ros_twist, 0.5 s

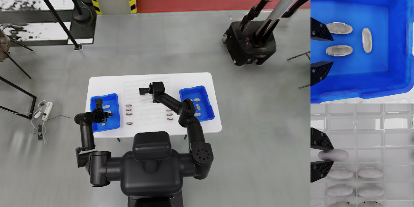R 533 -33 76, 0 7 -100, 100 5 0, 22. L 422 361 59, 32 -2 -95, 8 -100 5, 41. Camera 6 -22 1328, 37 -2 -93, -5 -100 0

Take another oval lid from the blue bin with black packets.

right_twist: {linear: {x: -0.001, y: 0.002, z: -0.018}, angular: {x: -0.16, y: 0.00, z: 0.01}}
right_gripper: {position: 0.000}
left_twist: {linear: {x: 0.001, y: 0.001, z: -0.020}, angular: {x: 0.09, y: 0.12, z: 0.15}}
left_gripper: {position: 0.041}
